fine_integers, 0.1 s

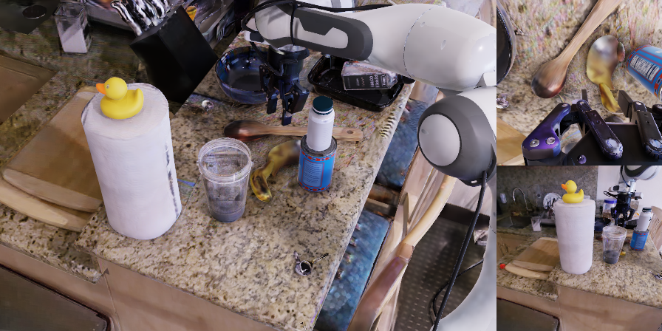R 651 18 110, -11 15 -98, -99 -13 9, 49. Camera -179 526 983, 61 -32 -73, -46 -89 0
65051,1786,11003,-23141,20456,2892,4852

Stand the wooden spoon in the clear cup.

66189,-3561,10846,-18607,22096,3212,5434
